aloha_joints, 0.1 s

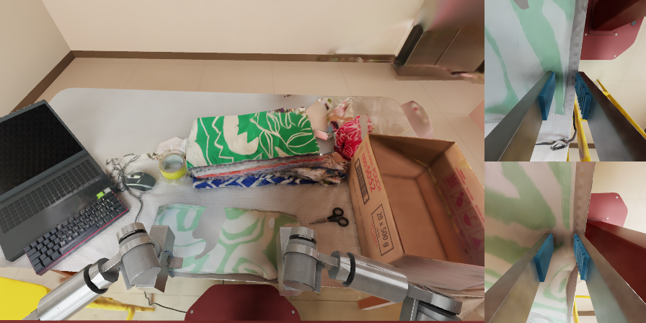R joints 122 -95 17 84 30 -97 -14, 216 -115 18, 0 1 -100, -100 2 0, 26. L joints -86 -87 148 -111 2 106 34, 224 217 15, 1 0 -100, -100 2 -1, 25. Torso joints 257. Base. Head 0 53. Camera 59 -1 756, 61 0 -79, 0 -100 0
[-1.506, -1.512, 2.579, -1.931, 0.034, 1.847, 0.593, 0.34, 2.134, -1.654, 0.295, 1.469, 0.519, -1.701, -0.240, 0.35, 0.257, 0.000, 0.000, 0.000, 0.000, 0.920]

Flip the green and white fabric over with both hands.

[-1.507, -1.515, 2.579, -1.945, 0.034, 1.868, 0.593, 0.35, 2.135, -1.654, 0.298, 1.484, 0.524, -1.721, -0.240, 0.34, 0.257, 0.000, 0.000, -0.001, 0.000, 0.918]
